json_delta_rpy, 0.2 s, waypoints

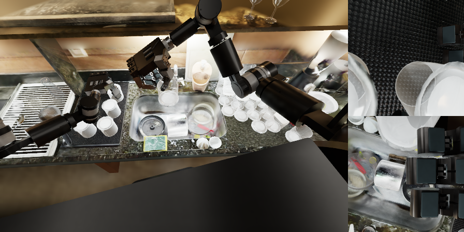R 473 -67 303, -13 -43 -89, -52 -74 43, 0, tips -114 -75 122, -84 -79 106, -54 -87 105, -34 -107 98. L 728 187 66, -9 -13 -99, 82 56 -15, 56, tips -109 53 139, -133 141 128, -96 146 130, -66 157 127. Base. Head -14 57. Camera 40 -17 767, 53 -13 -84, -24 -97 0

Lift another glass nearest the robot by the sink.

{"right": {"position": {"x": 1.3, "y": 9.6, "z": 6.8}, "rotation": {"roll": 0.4, "pitch": -0.3, "yaw": 0.1}, "thumb": {"thumb_x": 0.5, "thumb_y": 0.0, "thumb_z": 0.0}, "index": {"index_x": -0.5, "index_y": -0.6, "index_z": 0.4}, "ring": {"ring_x": 0.3, "ring_y": 0.4, "ring_z": -0.3}}, "left": {"position": {"x": 0.1, "y": 0.0, "z": 0.2}, "rotation": {"roll": -0.1, "pitch": -0.1, "yaw": 0.0}, "grip": 0.48, "thumb": {"thumb_x": 0.3, "thumb_y": 0.0, "thumb_z": 0.0}, "index": {"index_x": 0.0, "index_y": 0.0, "index_z": 0.2}, "middle": {"middle_x": 0.0, "middle_y": 0.0, "middle_z": 0.1}, "ring": {"ring_x": -0.3, "ring_y": 0.5, "ring_z": 0.0}}, "head": {"pan": 0.1, "tilt": -0.1}}
